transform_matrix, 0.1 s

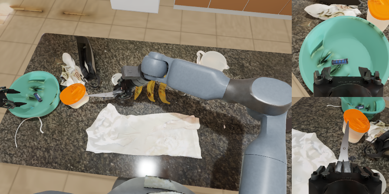R 461 215 138, -6 60 -80, 93 32 17, 37. L 402 682 102, 39 -28 -88, -72 -69 -10, 71. Camera 122 31 886, 41 4 -91, 11 -99 0
right matrix: -0.355 0.933 -0.056 0.461 0.735 0.316 0.600 0.215 0.578 0.172 -0.798 0.138; gripper: 0.037
left matrix: 0.574 -0.721 0.388 0.402 -0.674 -0.685 -0.275 0.682 0.464 -0.103 -0.880 0.102; gripper: 0.071

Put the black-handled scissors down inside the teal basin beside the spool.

right matrix: -0.355 0.933 -0.056 0.461 0.735 0.316 0.600 0.215 0.578 0.172 -0.798 0.137; gripper: 0.000
left matrix: 0.503 -0.767 0.398 0.397 -0.707 -0.630 -0.320 0.652 0.496 -0.121 -0.860 0.154; gripper: 0.064
